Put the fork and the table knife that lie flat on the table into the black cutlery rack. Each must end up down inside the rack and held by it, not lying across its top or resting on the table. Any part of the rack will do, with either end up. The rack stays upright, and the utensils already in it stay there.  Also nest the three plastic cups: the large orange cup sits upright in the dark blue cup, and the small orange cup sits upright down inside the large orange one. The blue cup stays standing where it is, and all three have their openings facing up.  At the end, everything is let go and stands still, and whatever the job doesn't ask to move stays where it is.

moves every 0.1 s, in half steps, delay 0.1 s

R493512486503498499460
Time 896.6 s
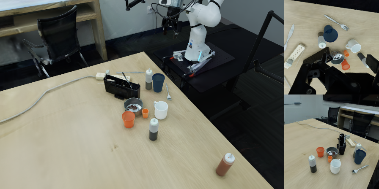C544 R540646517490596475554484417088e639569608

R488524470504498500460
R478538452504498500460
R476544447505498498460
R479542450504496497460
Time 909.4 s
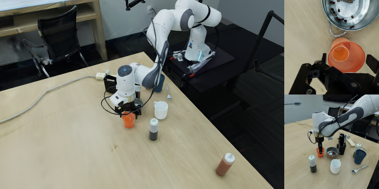C544 R481726430501600500599499486087e547620521

R498498499499500502460
R500498500500500500460
R500478500500496500460
R499454502500494500460
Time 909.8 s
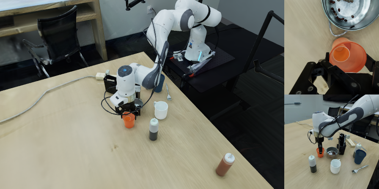C544 R481726430501600500599499486076e547619522

R507418508500488500490
R519400516500484500490
R537402530500482500490
R548412543501480498490
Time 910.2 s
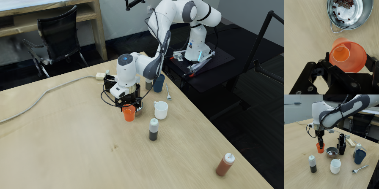C544 R483709431500600500600500496076e549607525

R555448548500482500490
R551470546498484499490
R549488541498486499490
R543492536498488499490
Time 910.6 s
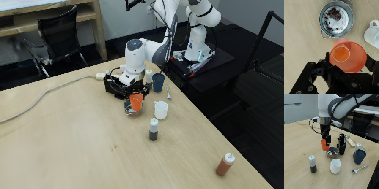C544 R492698439500600501600500508076e554589533

R539494534499490502490
R547500542499488502490
R550500548500486500490
R531498532498492499490
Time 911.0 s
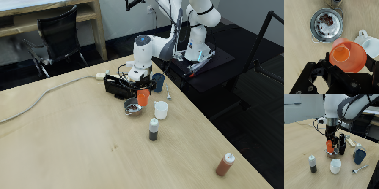C544 R503697448500600501598499518076e559579539

R529496533498492499490
R535498543498486499490
R547496560499486502490
R532492539497492501490
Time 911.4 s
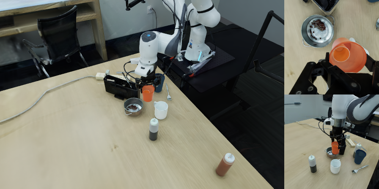C544 R510696457501600501596499526076e563573545

R526494539498490499490
R525494549498484499490
R533492566499482502490
R528490544499490502490
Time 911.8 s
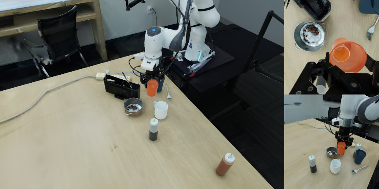C544 R516695467501600501593499536076e569567551

R523492540500490500490
R517492552498484499490
R519490564498484499490
R517486552497486501490
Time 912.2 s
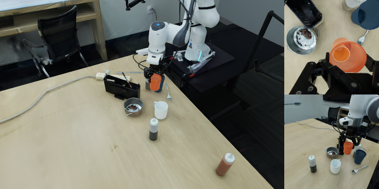C544 R520693478500600501589499545076e577562557

R516490541500488500490
R515490553500486500490
R515488567500482500490
R513490552497488501490
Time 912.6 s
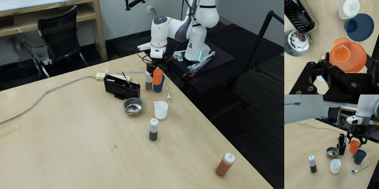C544 R523691489501600501584499554076e585558562

R511496543497490501490
R509500537500488500490
R507498541500490500490
R507496532499492502490
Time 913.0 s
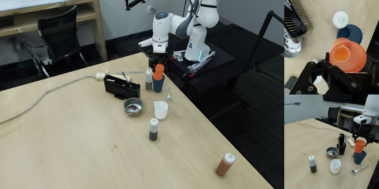C544 R526690498501600501579499561076e592556566

R509500524500492500490
R505500518
R501502512498496499490
R503506512
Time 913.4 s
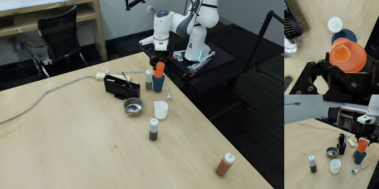C544 R527690503500600501576499564076e596555568

R504510511
R502510510499496502490
R502508510
R501504507
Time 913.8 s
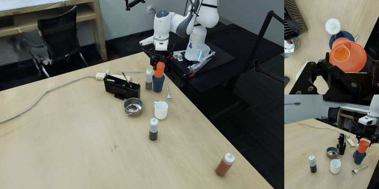C544 R527692505501600500575499566076e596555569

hold
hold
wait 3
R499520502
R501542503
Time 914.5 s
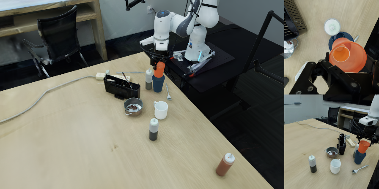C544 R528692506500600500575500567076e595555569

R499562502
R496558500
R496540500
R497530501
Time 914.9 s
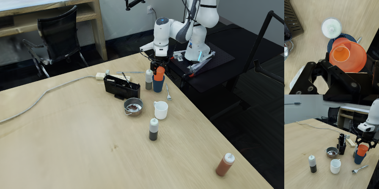C544 R528703506501600500574500567076e588557565

R498526499
R498528499
R498524499
R497514501
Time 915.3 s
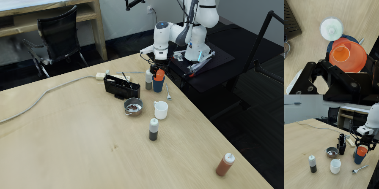C544 R528708506500600500574500567076e583558563

R498510499
R498512499
R498518499
R498520499
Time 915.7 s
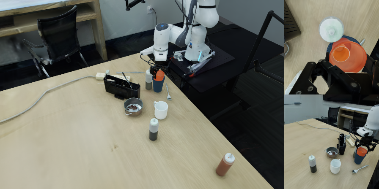C544 R528710506500600500574500567076e581559562

R498512499
R499504497500500500514
R498500499500500500512
R498500499500500500512
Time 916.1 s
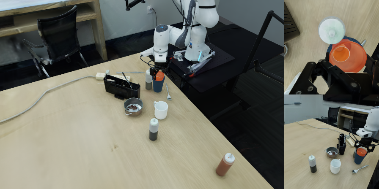C544 R528712506500600500575500567079e578560562

R500500500500500500506
hold
hold
R500480500
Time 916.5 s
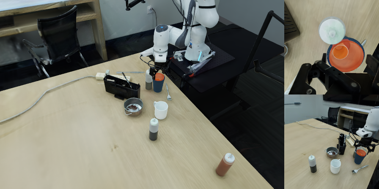C544 R528712506500600500575500567088e579559562

R500460500
R503458499504504500460
R505474498507508499460
R515482483511514501460
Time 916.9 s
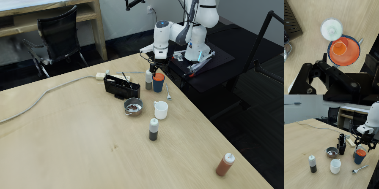C544 R528706506500600501576499565080e585557564

R523476471513520501469
R530474465512518503480
R523480473510514502490
R524498472512518503500
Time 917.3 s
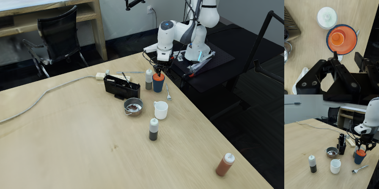C544 R533701501500600509583495555044e587557563

R531510462514522504500
R534536456517524506500
R525552465517524506500
R512544475514518504500
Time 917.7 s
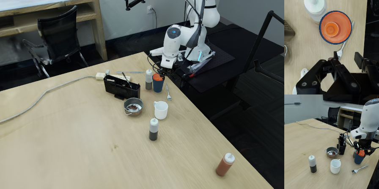C544 R540705494499598519591493540044e583560558

R509538480509514504500
R509536485510516507500
R516552481512518508500
R513558477513518506500
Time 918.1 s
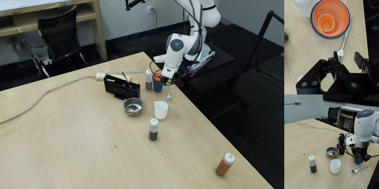C544 R543714490499596527596493528044e574565549

R507554481512516508500
R508548484510514507500
R509540486508512506500
R503532488506510505500
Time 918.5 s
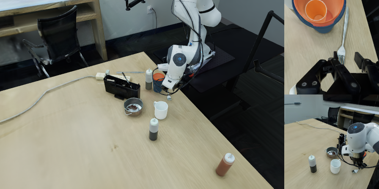C544 R546725486498594535599496516044e568573539

R500524491505508504500
R503514495
R500512496504502502500
R499512497503504504500
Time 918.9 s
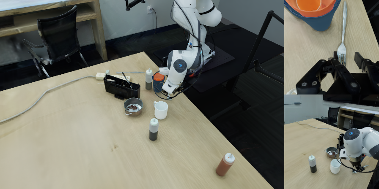C544 R547729485498593538599497511044e566577535

R500518496
R501518498503504504500
R499516497
R501516494504504502500
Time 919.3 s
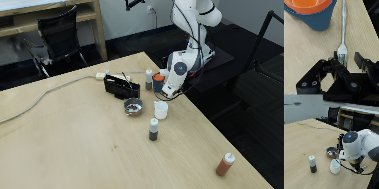C544 R547732485498592540600499508044e566579533

R500510496
R498504499
hold
hold
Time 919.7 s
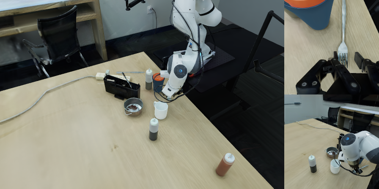C544 R547733484498591541600499506044e565581531

hold
R499506497
R499512497
R500512496
R498514495
R496514494
R497512496
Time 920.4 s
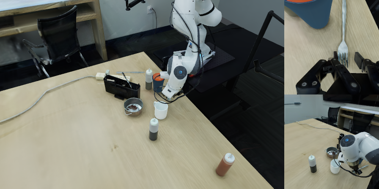C544 R547735484498591541600499506044e564583530

R497514496
R496512498
R498514499
R499512497
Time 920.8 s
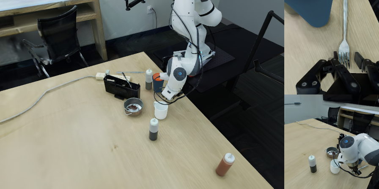C544 R547738483498591541600499506044e564584529

R499508497
R499508497
R498510499
R496510498
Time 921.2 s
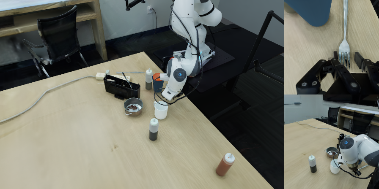C544 R547739483498591541600499506044e563585528

R497510496
R499510497
R499510497
R498510499
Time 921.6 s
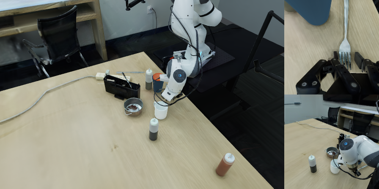C544 R547740483498591541600499506044e563586528

R500500500
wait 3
R500498500500500500460
R500496500500500500460
R500496500500500500460
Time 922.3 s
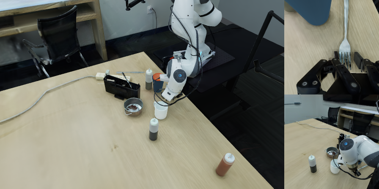C544 R547740483498591541600499506036e563586528

R502498501500500500470
R500498500500500500475
R500500500500500500475
R500500500500500500475
hold
R500474500498500499490
R500448500496502500490
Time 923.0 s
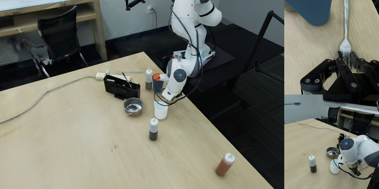C544 R547740483498591541600500506025e563586528

R499416502491502500490
R500404504490502502490
R498396504488502501490
R496392503487502500490
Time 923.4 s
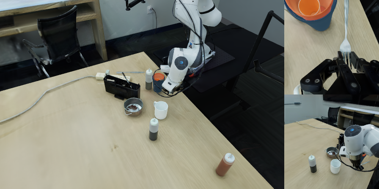C544 R546722483497594535600502505025e570573538

R494390504485502499490
R491392505486502502490
R487392505484502501490
R483392503482502500490
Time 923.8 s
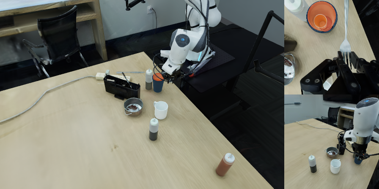C544 R544699483495597524600504503025e583561553

R473396505479504501490
R467398504479504501490
R453412507475502502490
R441422508473502501490
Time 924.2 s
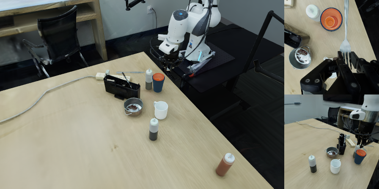C544 R537676483494599509600506500025e596555566

R444454507478504501490
R453476502482502500490
R450488499479502501490
R439486502478504501490
